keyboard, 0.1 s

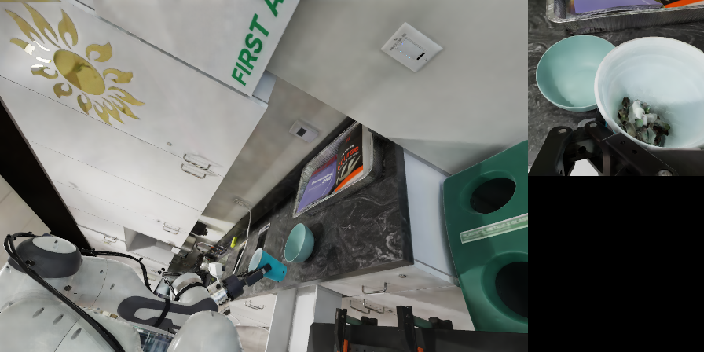R -622 334 686, 50 65 56, 74 1 -67, 83. Camera 737, -39 21 90, 47 88 0

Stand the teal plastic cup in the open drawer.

> a26 f5 w7 q5
